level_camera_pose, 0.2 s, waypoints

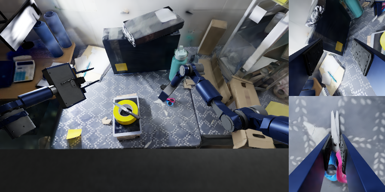R 129 756 469, -16 98 14, 64 -1 77, 14. L -231 474 410, 52 41 75, 32 72 -61, 49. Base. Head 0 57. Camera 776, 0 84 54, 100 0 0
R532689367484598514564499577014 L442618352552541575532572439049 B500500500 E500500

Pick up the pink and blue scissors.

R532689366484598513563500577055 E500499
